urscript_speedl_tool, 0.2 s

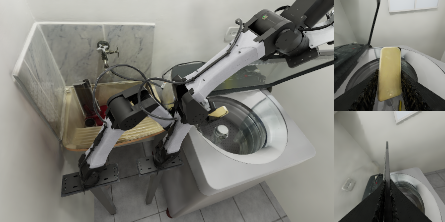R 458 195 451, 87 31 38, 25 40 -88, 10. L 315 543 467, 99 1 14, 14 13 -98, 45. Camera 904, 12 76 64, 99 -15 0

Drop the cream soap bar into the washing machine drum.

speedl(in_tool([0.000, 0.000, 0.000, 0.00, 0.00, 0.00]), a=5) # right
rq_move(255) # right
speedl(in_tool([-0.003, -0.016, 0.048, 0.02, -0.01, 0.00]), a=5) # left
rq_move(166) # left
